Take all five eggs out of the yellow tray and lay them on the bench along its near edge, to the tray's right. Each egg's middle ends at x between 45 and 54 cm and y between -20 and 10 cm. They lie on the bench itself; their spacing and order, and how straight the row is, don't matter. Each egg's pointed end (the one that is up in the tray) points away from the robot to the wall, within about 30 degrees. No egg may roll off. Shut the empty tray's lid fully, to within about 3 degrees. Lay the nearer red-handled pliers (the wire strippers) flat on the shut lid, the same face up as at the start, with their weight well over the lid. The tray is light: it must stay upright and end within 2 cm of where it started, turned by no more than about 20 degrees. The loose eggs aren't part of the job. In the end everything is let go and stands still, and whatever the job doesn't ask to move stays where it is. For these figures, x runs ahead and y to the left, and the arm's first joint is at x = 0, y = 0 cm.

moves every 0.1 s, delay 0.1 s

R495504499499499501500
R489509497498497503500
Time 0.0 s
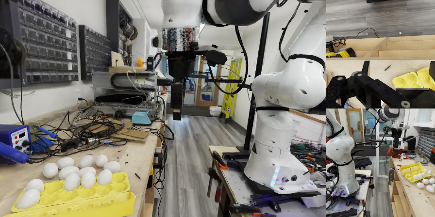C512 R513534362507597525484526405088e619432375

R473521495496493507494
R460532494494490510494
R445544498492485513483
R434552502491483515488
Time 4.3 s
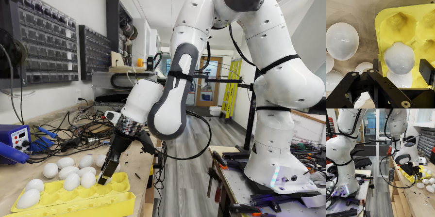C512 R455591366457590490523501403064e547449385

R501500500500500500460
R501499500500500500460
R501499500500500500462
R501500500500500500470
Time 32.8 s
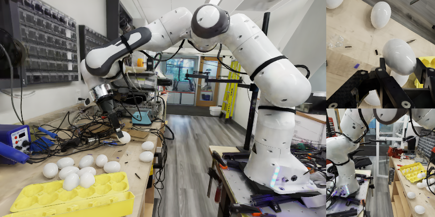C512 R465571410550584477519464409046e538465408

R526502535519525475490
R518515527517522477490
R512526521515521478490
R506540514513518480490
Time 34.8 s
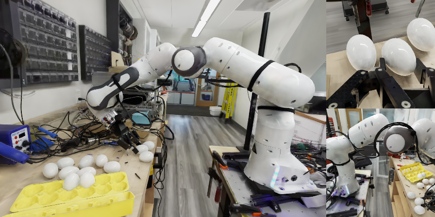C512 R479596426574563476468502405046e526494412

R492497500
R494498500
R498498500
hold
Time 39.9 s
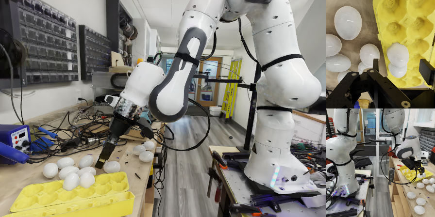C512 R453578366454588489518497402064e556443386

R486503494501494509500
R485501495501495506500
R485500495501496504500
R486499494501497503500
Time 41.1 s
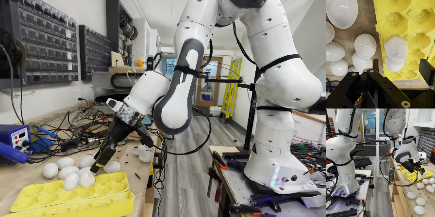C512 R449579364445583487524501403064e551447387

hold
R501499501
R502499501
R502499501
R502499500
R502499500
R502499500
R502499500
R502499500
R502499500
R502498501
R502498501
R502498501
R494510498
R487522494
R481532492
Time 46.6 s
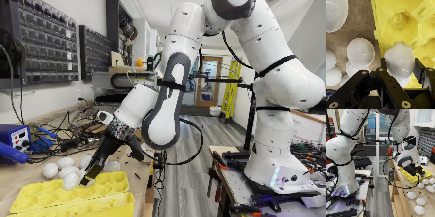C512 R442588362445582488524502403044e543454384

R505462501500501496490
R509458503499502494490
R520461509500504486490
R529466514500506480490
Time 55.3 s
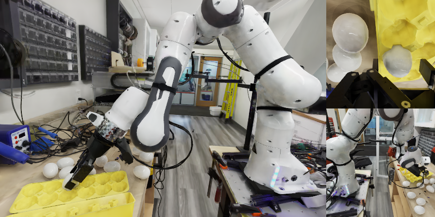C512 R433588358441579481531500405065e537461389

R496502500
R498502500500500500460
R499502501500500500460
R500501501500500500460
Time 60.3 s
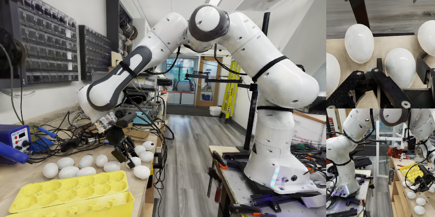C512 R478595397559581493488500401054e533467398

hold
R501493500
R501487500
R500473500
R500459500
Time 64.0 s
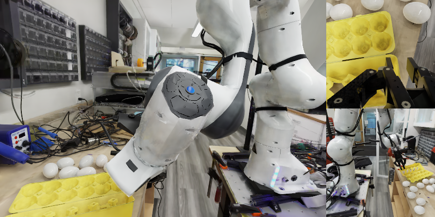C512 R483579348470578554595519525028e561441370

R499502500
R499502500
R499502499
R500502499
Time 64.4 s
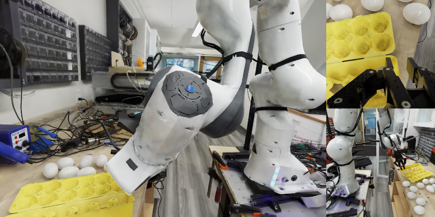C512 R483579349470578554595519525028e561441370

R500502498
R500502498
R500502499
R500502499
R500502499
R500502499
R499502499
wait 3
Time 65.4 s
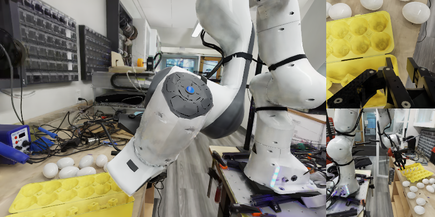C512 R483580348470579554595519525028e560441370

hold
hold
hold
hold
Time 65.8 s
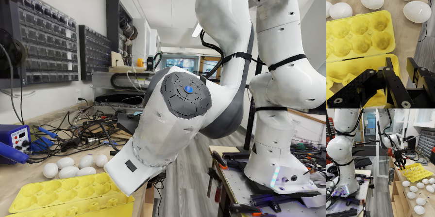C512 R483580348470579554595519525028e560442370

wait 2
R499512503502500501500
R497524504503499501500
R495533504503499502500
R494538504503500502500
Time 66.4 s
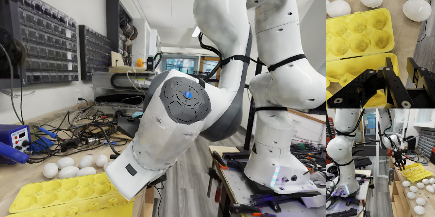C512 R483584348471579554595518526028e557444370

R494528502502500502500
R494517500
R493506499501499503500
R493499499501499504500
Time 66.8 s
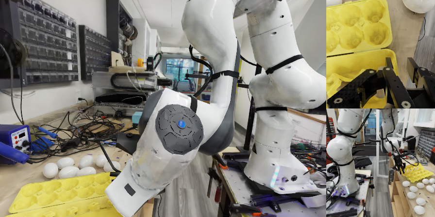C512 R483592349472579555595516525028e551448369

R495496500502499504500
R496497500502499504500
R498498501502499503472
R499498501501500502472
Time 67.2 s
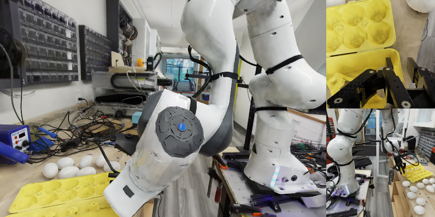C512 R482591349470578555595518526027e551448369

R500499502501500501474
R500499502500500500485
R500499502500500500495
hold
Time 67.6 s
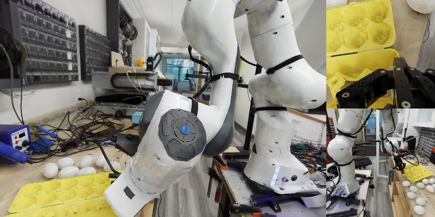C512 R481591349469577556595519526003e551448368

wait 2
R501498500
R500496501498500499497
R500493501495500498497
R500490501492500497497
R501489502488500495497
R503487503485499493497
R505487504482499492497
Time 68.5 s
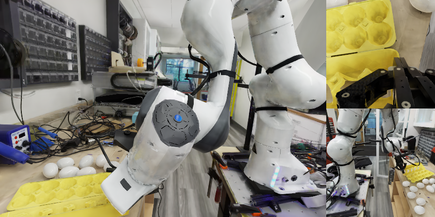C512 R480590349471582550595519523003e553446371

R506487504479498491497
R507488503478498491497
R507488503478498491497
R507489503478498491497
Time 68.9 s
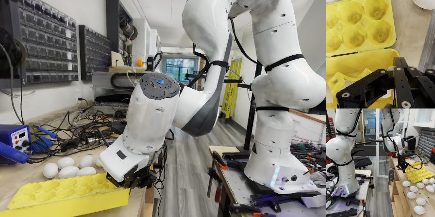C512 R479588351478592532597516520003e557443377

R507490503478498491497
R506491503477498492497
R505491503477497492497
R503492503478497493497
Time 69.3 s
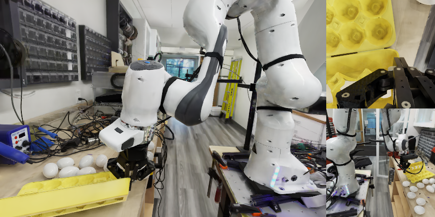C512 R480586352488599511598511516003e560441384

R503492503478497493497
R502493503478497494497
R501494502478498494497
R499496502477498494497
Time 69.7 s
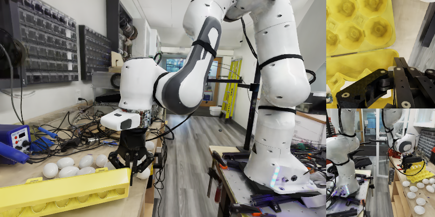C512 R481584354495599490599506515003e561440391

R498498500476498493497
R497499500476498493497
R494498498475498492497
R491496496474498493497
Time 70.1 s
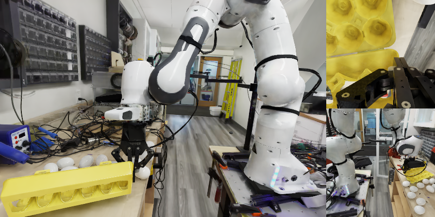C512 R482584356502596472599502515003e561443402

R490494495473499492497
R489494495472499492497
R490494495472499492497
R490494495472499493497
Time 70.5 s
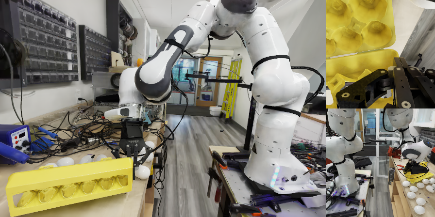C512 R482584358511588453599496515004e559449416

R490494495472500493497
R490494495472500493497
R489494496473500493497
R489495497475500494497
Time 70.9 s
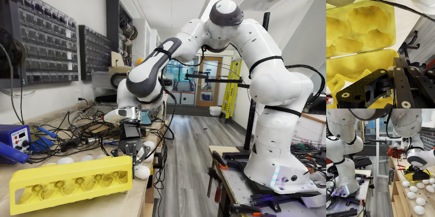C512 R482585359517574435598491517004e556459428

R488497498477500495497
R489497498481501497497
R489497498484501498497
R490496498487501499497
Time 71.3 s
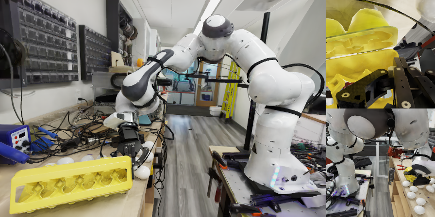C512 R481586359521562424598488518004e555468436

R490496499490501500497
R491495500492500501497
R491494501494500501497
R492494501495500501497
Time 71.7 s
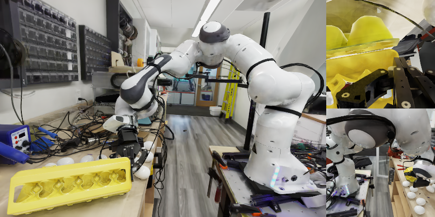C512 R481586358522557421598488519003e554473439

R492494502496500502497
R493495501496500502497
R495496501497500502497
R497498500
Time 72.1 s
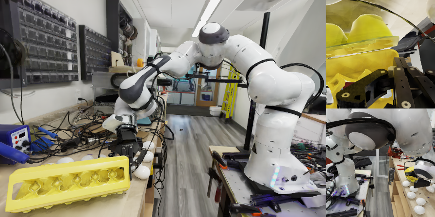C512 R479585359521555419598489519003e554474439

hold
hold
hold
R501500500501500500523
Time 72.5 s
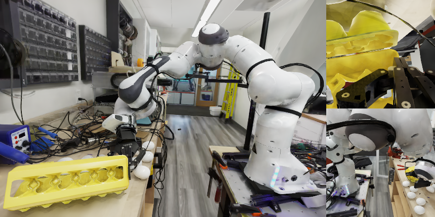C512 R478585358521554419598490519003e554474439

R500500500501500500523
R501500500501500500521
R501500500501500500511
hold
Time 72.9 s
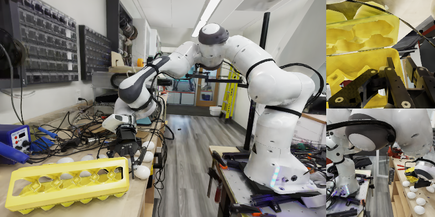C512 R478585358521554419598490519026e554474439

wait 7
R499497505
R498493510
R494484524
R491475537
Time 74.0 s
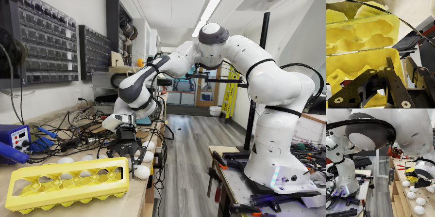C512 R478584360521555419598491519026e555473439

R487464551
R484457561
R483451547509498503500
R482448530519496507500
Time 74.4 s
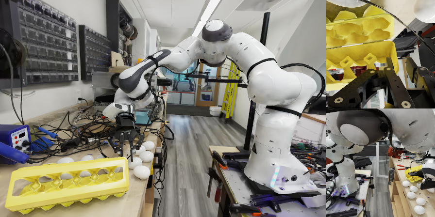C512 R474575372520556419598491519026e558469439

R484455497529494510500
R487462473536492511500
R489477457540492512500
R491490452541493513500
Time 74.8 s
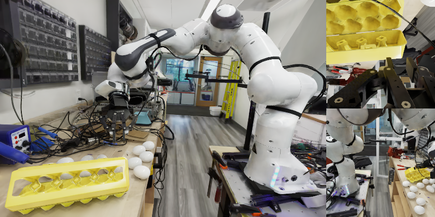C512 R467559368518576437597497524026e560455426

R491502453541494514500
R489507458540495515500
R485514463538496515500
R481518466536496515500
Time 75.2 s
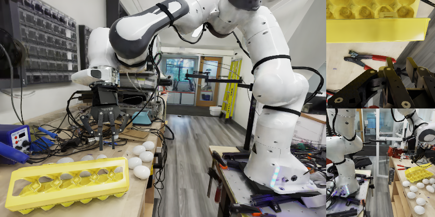C512 R464559350511596474594499533026e558445405

R479524473527498513500
R477527479519500510500
R477526493509502506500
R478525504503503503500
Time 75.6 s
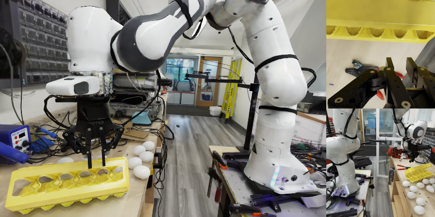C512 R462564340501600500593500538026e554444392

R479522513500503501500
R480520519499503500500
R480517522498503500500
R480516524
